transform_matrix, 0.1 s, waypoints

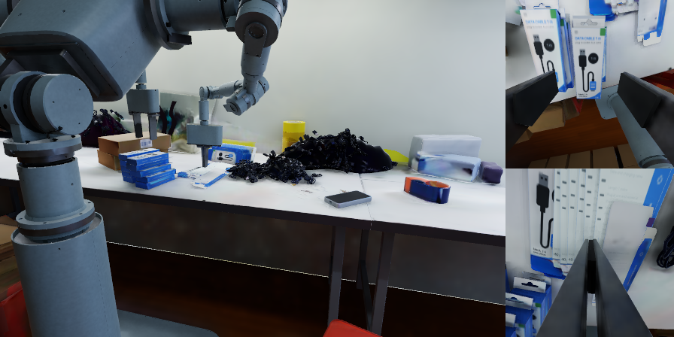R 543 8 48, 0 2 -100, 2 -100 -2, 0. L 362 169 196, 1 0 -100, -33 -94 0, 80. Camera -647 -542 382, 93 26 -26, 27 -96 0
right matrix: 1.000 0.021 -0.001 0.543 0.021 -1.000 0.017 0.008 0.000 -0.017 -1.000 0.048; gripper: 0.000
left matrix: 0.945 -0.328 0.010 0.362 -0.327 -0.945 -0.003 0.169 0.010 0.000 -1.000 0.196; gripper: 0.080

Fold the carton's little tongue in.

right matrix: 1.000 0.018 -0.001 0.546 0.018 -1.000 0.015 0.014 -0.001 -0.015 -1.000 0.049
left matrix: 0.948 -0.318 0.009 0.362 -0.318 -0.948 -0.008 0.169 0.011 0.004 -1.000 0.196
